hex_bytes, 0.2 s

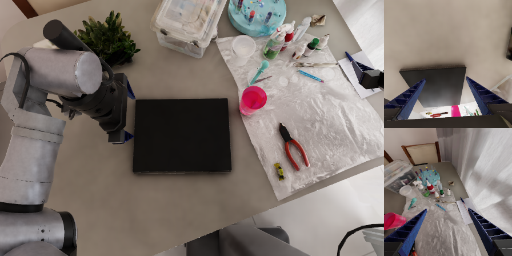R 417 508 291, -13 58 80, 99 1 15, 103. L -159 645 202, 15 99 3, -1 -3 100, 103. Camera 708, 0 97 26, 100 0 0

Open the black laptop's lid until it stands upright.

8008008008008008000006186668466F982D7E3000
